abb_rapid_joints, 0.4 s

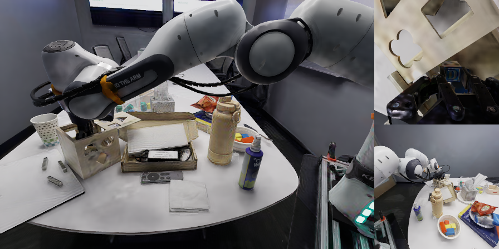R joints 21 70 5 -44 -27 123 -12, 797 276 79, 28 -19 -94, -68 65 -33, 28. Camera 195 554 443, 50 -74 -45, -82 -57 5
MoveAbsJ [20.9,69.7,5.3,-44.5,-26.6,123.4,-11.9], vmax, fine, tool0;
g_MoveTo 28.2;

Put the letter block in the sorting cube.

MoveAbsJ [20.9,69.6,5.2,-44.5,-26.6,123.4,-12.0], vmax, fine, tool0;
g_MoveTo 41.2;
